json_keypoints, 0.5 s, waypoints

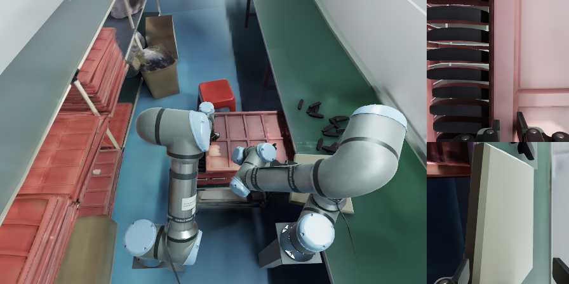R 285 -333 324, -8 -87 -48, -7 -47 88, 87. L 578 70 165, -1 0 -100, 1 -100 0, 21. Camera -158 44 1292, 55 0 -84, -3 -100 -1
{"right": {"points": [294.9, -227.6, 381.6, 288.4, -307.1, 277.1, 281.0, -358.0, 371.5]}, "left": {"points": [578.4, 69.5, 285.1, 577.8, 49.0, 165.1, 577.4, 90.4, 165.2]}}

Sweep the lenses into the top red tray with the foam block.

{"right": {"points": [279.3, -198.8, 270.7, 284.5, -319.2, 218.1, 284.1, -318.1, 325.6]}, "left": {"points": [578.4, 69.4, 285.1, 577.7, 59.5, 165.1, 577.5, 79.8, 165.1]}}
